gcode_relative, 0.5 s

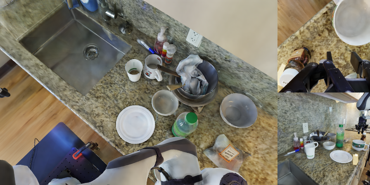R 369 -341 163, -1 0 -100, 62 78 0, 39. Camera 281 -167 933, 28 23 -93, 64 -77 0

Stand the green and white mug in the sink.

G91 G1 X2.6 Y88.6 Z-13.6 A0.0 B0.1 C19.2 S39.9
